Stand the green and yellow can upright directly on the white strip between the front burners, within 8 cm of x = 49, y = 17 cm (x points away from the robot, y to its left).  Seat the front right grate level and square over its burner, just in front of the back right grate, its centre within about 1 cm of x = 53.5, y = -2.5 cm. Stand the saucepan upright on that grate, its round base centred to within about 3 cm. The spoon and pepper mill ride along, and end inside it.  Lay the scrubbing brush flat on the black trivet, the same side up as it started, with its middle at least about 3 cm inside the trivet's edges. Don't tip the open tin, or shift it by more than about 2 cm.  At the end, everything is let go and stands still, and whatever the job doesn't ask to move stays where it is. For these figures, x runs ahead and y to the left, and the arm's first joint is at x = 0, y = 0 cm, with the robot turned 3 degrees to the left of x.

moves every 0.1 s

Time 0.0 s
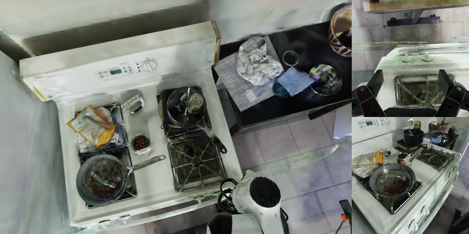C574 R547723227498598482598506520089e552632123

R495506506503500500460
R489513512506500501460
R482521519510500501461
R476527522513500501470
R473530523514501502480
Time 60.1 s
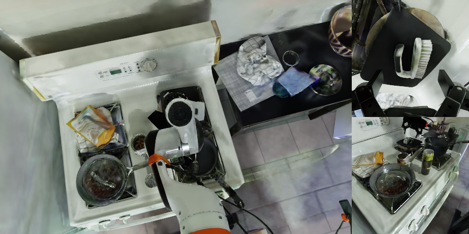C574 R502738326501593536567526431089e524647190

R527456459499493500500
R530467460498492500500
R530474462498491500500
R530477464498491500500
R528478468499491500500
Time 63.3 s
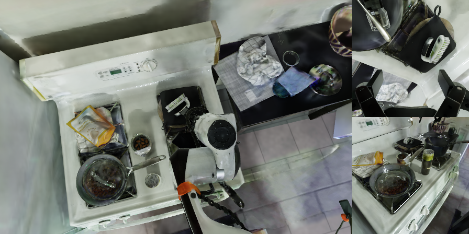C574 R519717305492594533579526444089e540632167

hold
hold
hold
hold
hold
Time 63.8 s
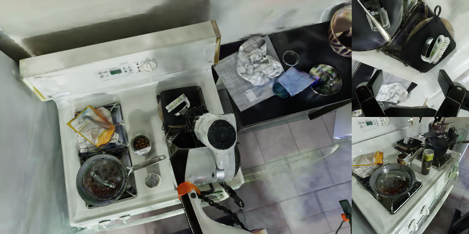C574 R519717305492594533579526444089e540632167

done
